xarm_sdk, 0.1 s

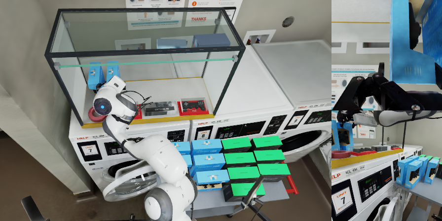R 770 173 205, 85 4 -53, -6 100 -2, 71. Camera 4 -12 1028, 58 -8 -81, -5 -100 7
arm.set_servo_cartesian([770.0, 172.7, 205.1, -177.3, 58.3, -174.2])
arm.set_gripper_position(686)

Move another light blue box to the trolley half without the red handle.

arm.set_servo_cartesian([774.7, 176.0, 200.9, -180.6, 58.9, -176.9])
arm.set_gripper_position(683)
